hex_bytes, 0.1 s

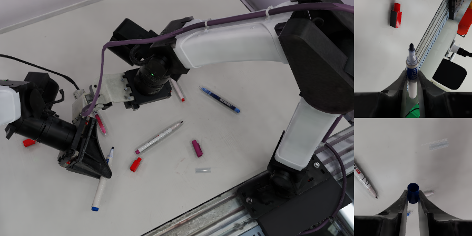R -63 642 437, -34 92 20, -37 -32 87, 15. L -153 643 251, 78 61 -14, 60 -80 -8, 14. Camera 718, 0 86 50, 100 0 0

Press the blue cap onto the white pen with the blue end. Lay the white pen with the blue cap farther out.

8547C28067CA83E71FFFF800800800800800800FFF
